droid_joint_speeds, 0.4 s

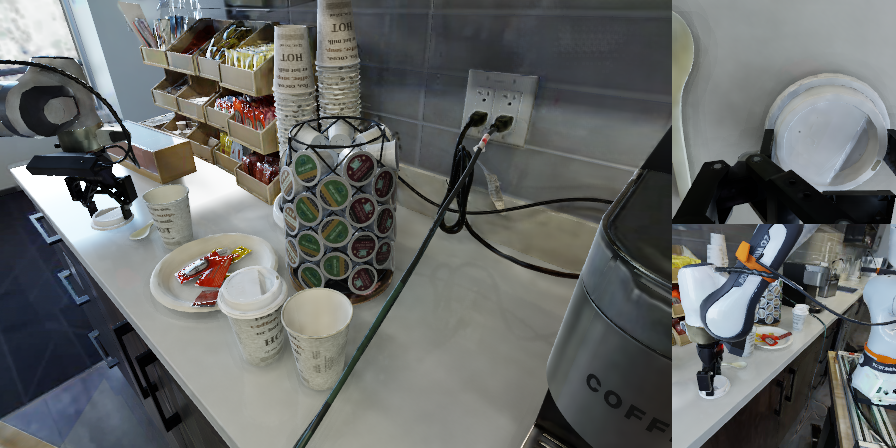R joints 38 22 -17 -127 11 150 -5, 517 193 12, 0 1 -100, -29 96 0, 79. Camera 2 -615 456, 78 35 -52, 40 -92 -3

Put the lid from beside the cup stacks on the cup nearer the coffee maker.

[0.03, -0.45, -0.10, -0.30, -0.24, -0.12, 0.04, 0.57]
